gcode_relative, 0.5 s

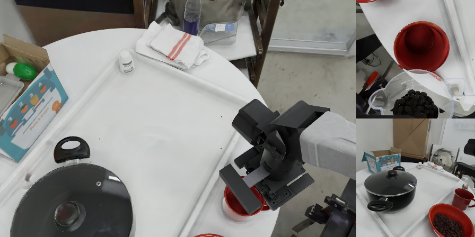R 211 -146 130, -6 -11 -99, 90 -44 -1, 69. Camera 268 206 776, 27 -45 -85, -85 -52 0

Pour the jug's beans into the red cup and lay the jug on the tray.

G91 G1 X12.3 Y9.8 Z10.8 A-10.0 B5.1 C4.1 S44.5
